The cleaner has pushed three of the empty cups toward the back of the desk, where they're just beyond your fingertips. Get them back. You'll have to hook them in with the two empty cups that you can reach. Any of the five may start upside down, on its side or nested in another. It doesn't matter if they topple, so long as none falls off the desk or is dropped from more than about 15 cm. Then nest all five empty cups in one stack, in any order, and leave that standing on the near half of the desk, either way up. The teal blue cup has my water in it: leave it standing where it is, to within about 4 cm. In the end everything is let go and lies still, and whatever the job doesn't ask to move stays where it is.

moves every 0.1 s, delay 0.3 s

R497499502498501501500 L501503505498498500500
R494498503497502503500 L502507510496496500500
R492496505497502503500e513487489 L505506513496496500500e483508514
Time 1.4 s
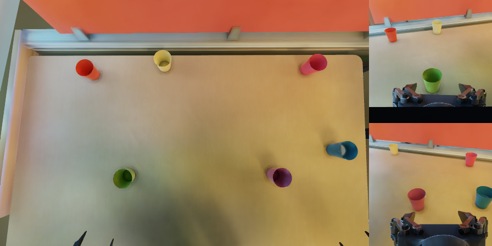C584 R634651180469557576593501537090e599633056 L438652179521559578597499476089e438611035

R492496505496502502500e517483486 L504506513496496500500e458486514
R491499502495501502500 L505507512496497501500
R491497504496501502500 L505510509495498501500
R492497505496502503500e542444466 L506509510495497500500e451478526
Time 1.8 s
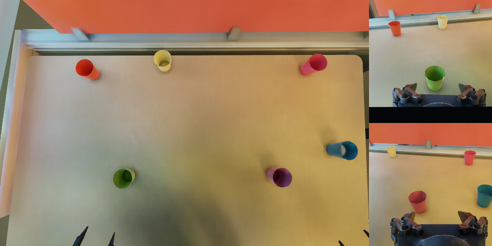C584 R631650181470560574594507533090e603629053 L438654184515563576599497483089e430611040

R493499501496501502500e542442467 L503508508496497501500e463483523
R491507495492500501500e540443477 L504509507496498501500
R490502500494501502500 L503509510495497500500
R489502501494500502500 L503508512495496500500e470492534
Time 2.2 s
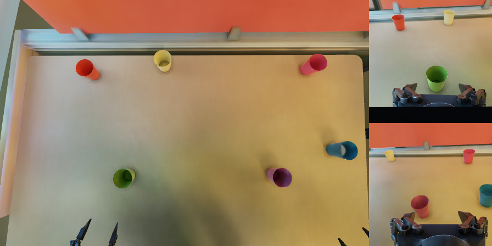C584 R629648184469561573595513529090e613617047 L439657188510568573599497488089e411603049

R490500502494501502500e531455497 L502508512496496501500
R490500502494501502500e530455500 L503509512496496501500
R489500501495501502500 L503508512496496500500e481499534
R490501503495501502500 L503508512496496500500e482498535
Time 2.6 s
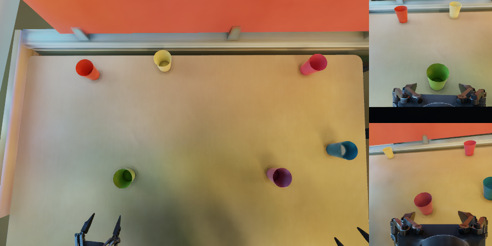C584 R626648185469564570595519524090e625600042 L440661192506573569600497495089e401601060

R490501505496502501500e521471508 L502508512495496501500
R490502505496501501500e521472510 L503508513495496501500
R489502503495501501500 L503507514496496500500e489500535
R491501505495502501500 L502508514496496500500e488496536
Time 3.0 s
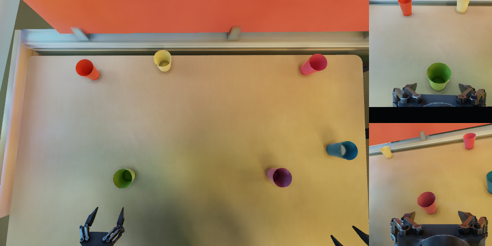C584 R623647187470567568595524519090e634588044 L441664196501577563600497502089e395602073

R489500507496502501500e516481513 L500508513496496501500
R490504507496502500500e517482514 L502508513496496501500
R489506507496502499500 L503508513495496500500e500508530
R488506508497502499500 L503508513496496500500e498502532
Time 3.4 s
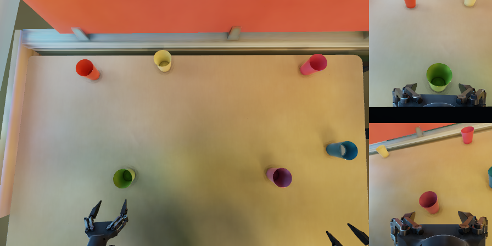C584 R619648189471571564595527513090e640581048 L442667201497581558600497508089e392604086

R487504509497502500500e516485519 L499508514496495502500
R487504510497502500500e519479523 L503509512495495500500
R490506505496501499500 L503506511497497499500e500501523
R490507506497501498500 L500503508498498500500e492488520
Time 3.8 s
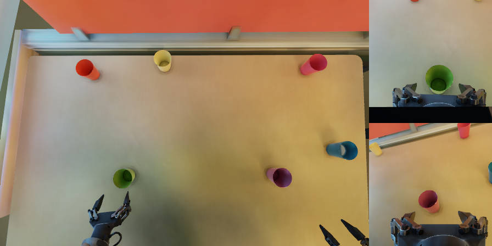C584 R616650192475574563596527507090e645577054 L442671206493585552599499515089e393608096

R491508508498502497500e515484524 L498503504
R488508510498501498500e517480529 L500503504499499501500
R488512506496501497500 L500503504498498500500e496492514
R489511508496502497500 L501503504e493487516
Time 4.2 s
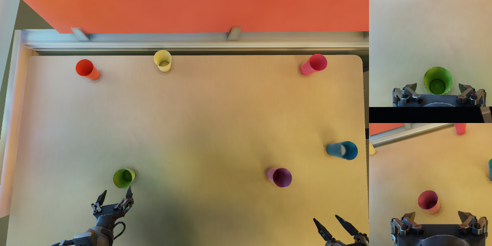C584 R614652196479576561597525502090e651572063 L444672209492587549598499518089e393609104

R487509508497501498500 L497502505499499501500
R489506508498501498500 L500503503
R490507508498501498500e509492528 L501501502e494488511
R490508509499501497500e510491532 Le491482512
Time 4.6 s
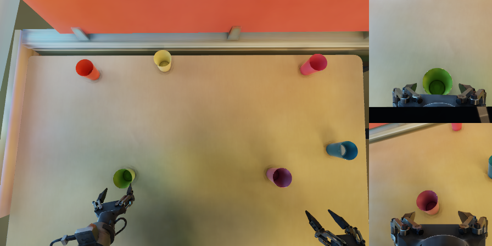C584 R611657199485580558598521497090e656568074 L443673211491588547598500520089e392607108

R490511508498501496500 L498500500
R489512507497502497500
R488511508497502497500 Le495489507
R490511509497501497500 Le494485509
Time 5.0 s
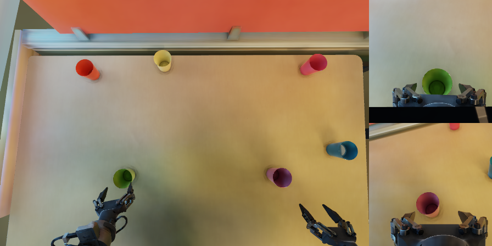C584 R609660202490582557598517493090e659566085 L444674211490588547598500521089e390603111

R490511509497501497500 L498500500
R494508507498501498500
R493508506498501498500
R495509506498502497500 Le495487508
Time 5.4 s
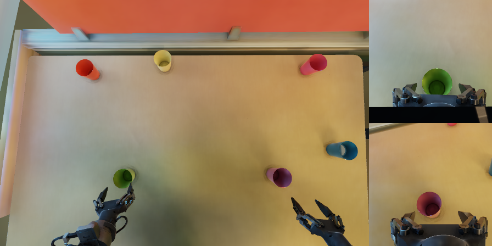C584 R605664206496584554599512488090e661565098 L444674211490588547598500520089e389601112

R492509507498501497500 Le495486509
R493508506498501498500 L498499501
R494507505499501498500
R496506505499501498500
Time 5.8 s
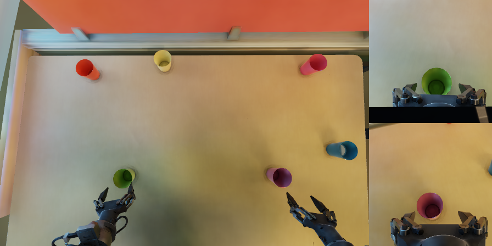C584 R603667208500585552598509485090e661565108 L444674211490588547598500520089e388599113

R496507503498501498500
R496506504 Le497491506
R496505504499501499500 Le497491507
R498505503
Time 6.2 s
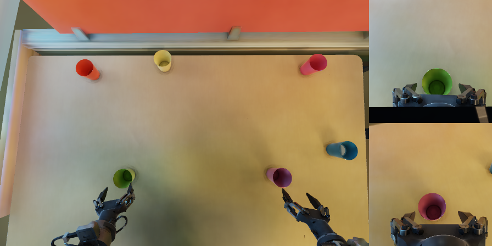C584 R602669210504586551598506483090e660565116 L444674211490588547598500520089e388597114

R497504503499500498500
R498504502
R497503502499501499500
R499504502
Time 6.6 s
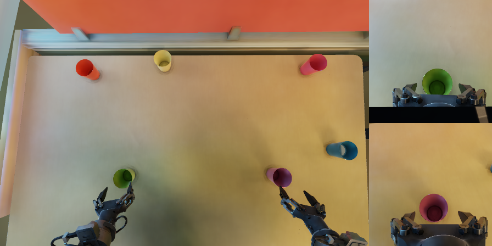C584 R601671211506587550598504481090e659565121 L444674211490588547598500521089e387596115

R497504503 Le498493505
R498504503499501499500 Le498493506
R497504503
R497503504499501498500
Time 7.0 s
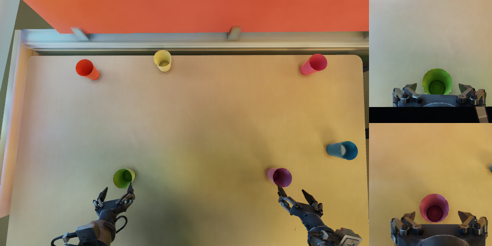C584 R600672212507587549598503481090e658565125 L444674211491588547598499521089e387595115

R498504503
R496503504
R498502502
hold
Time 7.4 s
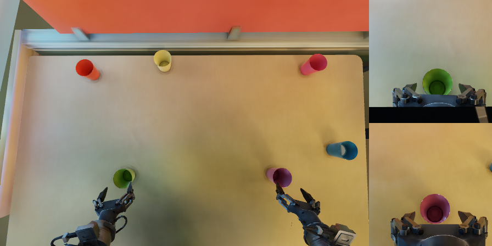C584 R599673213510587548598501479090e657566129 L444674211490588547598500521089e386594116

hold
hold
R501505502 L500505502
R502509504 L499510504
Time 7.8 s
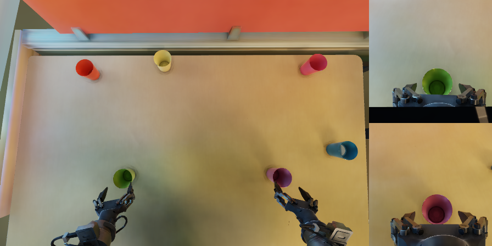C584 R598674214510587548598501479090e656566131 L444674211490588547598500521089e386594116

R502513505 L499513505
R502514505 L499514504
R502515504 L499515504
R501514505 L499515504
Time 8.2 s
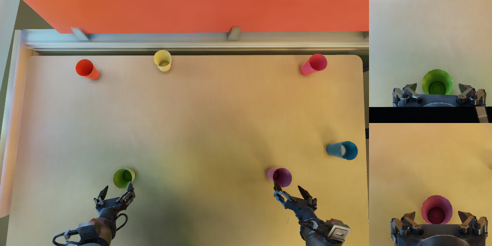C584 R599677216510587548598501479090e656566133 L443677213490588547598500521089e387595117

R501514505 L499514505
R501514505 L500514505
R501511503 L500510503
R501507502 L500507501e501499506
